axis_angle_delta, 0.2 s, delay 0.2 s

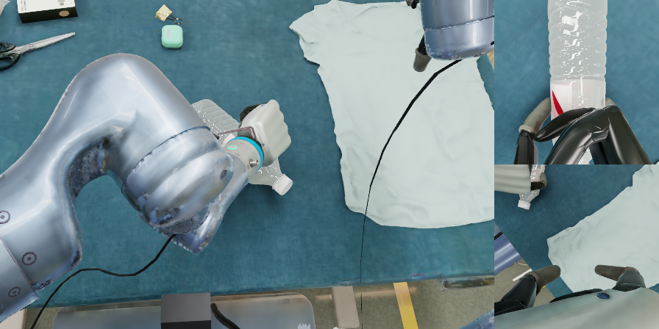R 429 -332 271, 0 12 -99, 85 -53 -6, 43, tips -4 94 123, -14 132 144, -27 84 109, -35 82 78, -49 87 64. L 407 -97 53, 8 7 -99, 65 -76 0, 58, tips 26 82 128, 44 132 145, 49 71 97, 49 79 70, 61 81 55. Camera -3 2 722, 49 -13 -86, -8 -99 11

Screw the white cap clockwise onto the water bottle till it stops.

right position: 0.0 0.0 0.0; gripper: 5.0; thumb: 0.0 0.0 0.0; index: 0.0 0.0 0.0
left position: 0.3 0.1 -0.7; rotation: 0.52 -0.82 -0.24 1.8; gripper: 1.2; thumb: 0.0 0.0 0.0; index: 0.0 0.0 0.0
